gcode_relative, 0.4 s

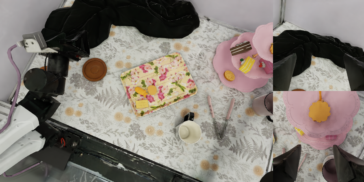R 500 -377 249, 67 40 -63, 48 -88 -6, 58. L 351 299 258, 96 26 10, 20 -90 39, 86. Camera 153 2 765, 19 8 -98, 36 -93 0

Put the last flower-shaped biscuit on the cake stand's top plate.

T1 G91 G1 X-23.1 Y41.8 Z-19.8 A-0.2 B0.1 C-7.8 S58.7
